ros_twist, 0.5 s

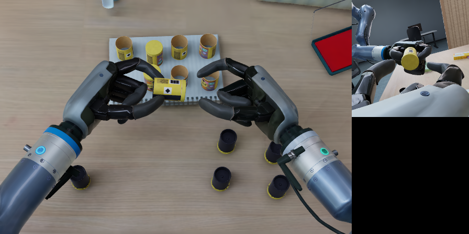R 335 -43 202, 3 99 15, 96 1 -27, 47, tips 16 47 143, 13 130 146, 1 82 87, -17 76 79, -36 79 73. L 335 17 201, 9 -96 27, 96 1 -27, 30, tips 12 54 145, 15 120 143, 21 79 98, 37 78 84, 54 84 80. Camera -8 2 879, 41 -1 -91, 0 -100 1

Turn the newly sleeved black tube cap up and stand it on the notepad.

right_twist: {linear: {x: -0.001, y: 0.005, z: 0.000}, angular: {x: 0.14, y: 0.03, z: -0.03}}
right_gripper: {position: 0.055}
right_thumb: {thumb_x: 0.000, thumb_y: 0.000, thumb_z: 0.000}
right_index: {index_x: 0.000, index_y: 0.000, index_z: 0.000}
right_middle: {middle_x: 0.000, middle_y: 0.000, middle_z: 0.000}
right_ring: {ring_x: 0.000, ring_y: 0.000, ring_z: 0.000}
right_little: {little_x: 0.000, little_y: 0.000, little_z: 0.000}
left_twist: {linear: {x: -0.001, y: -0.003, z: 0.002}, angular: {x: -0.13, y: 0.05, z: 0.05}}
left_gripper: {position: 0.025}
left_thumb: {thumb_x: 0.000, thumb_y: 0.000, thumb_z: 0.000}
left_index: {index_x: 0.000, index_y: 0.000, index_z: 0.000}
left_middle: {middle_x: 0.000, middle_y: 0.000, middle_z: 0.000}
left_ring: {ring_x: 0.000, ring_y: 0.000, ring_z: 0.000}
left_little: {little_x: 0.000, little_y: 0.000, little_z: 0.000}
